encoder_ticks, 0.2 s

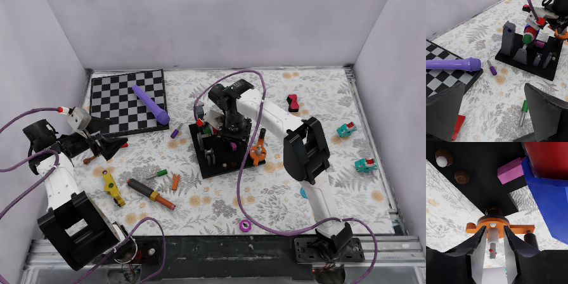R joints 38 129 117 -78 -1 -36, 335 -64 95, 0 0 -100, 96 -27 0, 21. L joints 36 72 50 -27 83 48, 300 323 236, 65 -75 -9, -75 -66 1, 80. Camera -181 24 963, 51 2 -86, 0 -100 -2
2485,3520,3383,1162,2041,1640,21,2463,2870,2622,1742,2993,2590,80

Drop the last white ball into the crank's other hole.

2487,3518,3395,1149,2039,1648,20,2463,2870,2622,1742,2993,2590,80
